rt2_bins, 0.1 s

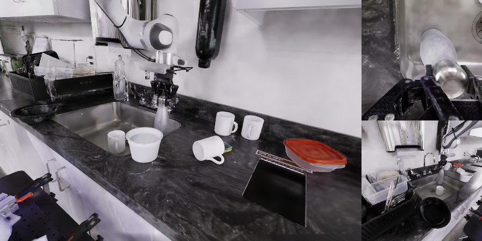R 646 9 251, -1 1 -100, 0 100 1, 42. Camera 31 -470 490, 79 48 -38, 55 -83 8

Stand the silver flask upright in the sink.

0 128 128 125 128 128 128 249
